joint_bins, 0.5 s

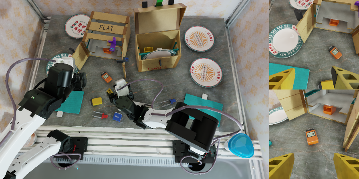R joints 63 109 43 40 28 20, 272 77 78, 77 51 -38, 50 -86 -13, 60. L joints -21 58 52 -43 -20 -20, 278 241 204, 69 6 -72, 9 -100 0, 55. Camera 10 -29 844, 32 2 -95, 3 -100 -1

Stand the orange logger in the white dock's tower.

116 151 143 134 100 102 161 128 128 128 128 128 128 149
